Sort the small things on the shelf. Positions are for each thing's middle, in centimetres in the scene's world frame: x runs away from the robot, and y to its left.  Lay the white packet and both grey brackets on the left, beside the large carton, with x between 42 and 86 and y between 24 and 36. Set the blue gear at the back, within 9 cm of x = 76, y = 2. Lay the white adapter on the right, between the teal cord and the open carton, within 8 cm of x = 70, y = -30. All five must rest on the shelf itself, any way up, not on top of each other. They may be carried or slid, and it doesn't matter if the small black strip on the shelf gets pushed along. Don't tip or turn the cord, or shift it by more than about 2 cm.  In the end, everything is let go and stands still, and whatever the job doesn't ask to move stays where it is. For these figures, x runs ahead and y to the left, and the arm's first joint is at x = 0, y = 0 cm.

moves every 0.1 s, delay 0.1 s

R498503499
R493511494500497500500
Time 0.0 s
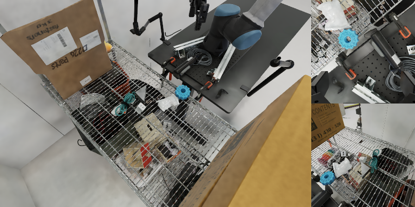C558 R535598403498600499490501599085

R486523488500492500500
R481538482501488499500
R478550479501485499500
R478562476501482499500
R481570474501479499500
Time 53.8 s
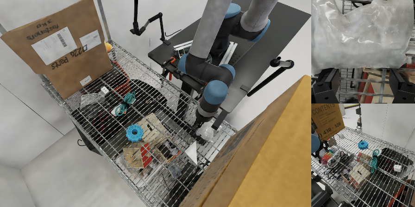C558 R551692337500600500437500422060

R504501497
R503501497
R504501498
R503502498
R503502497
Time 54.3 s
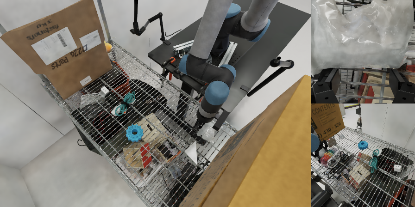C558 R552692336500600500437500422060

R503501497
R503501497
R503501498
R502501498
hold
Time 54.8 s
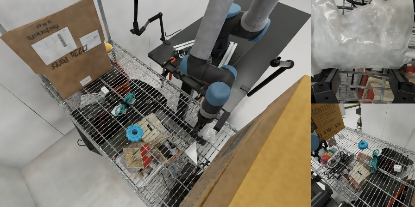C558 R553692335500600500437500422060

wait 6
R498495502
R495490504
R492476506
R491465507
R490454509500499500525
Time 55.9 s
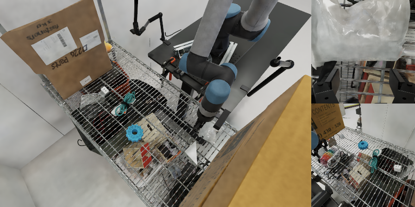C558 R552688336500600500437500422060

R488451510500499500525
R491467507500500501524
R495484503500501501512
R499498500
hold
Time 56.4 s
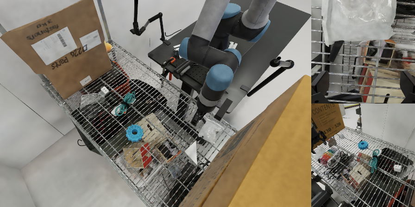C558 R549674339500600501437500422084

R499499500
hold
hold
hold
hold
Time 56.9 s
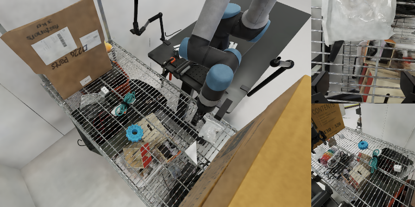C558 R549674339500600500437500422085

hold
hold
hold
hold
hold
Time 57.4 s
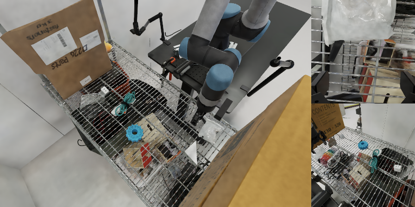C558 R549674339500600500437500422085

hold
hold
hold
hold
hold
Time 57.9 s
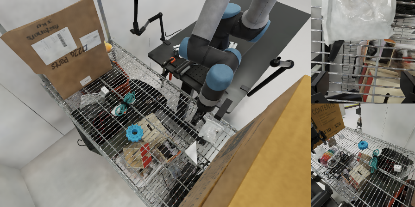C558 R549674339500600500437500422085

done
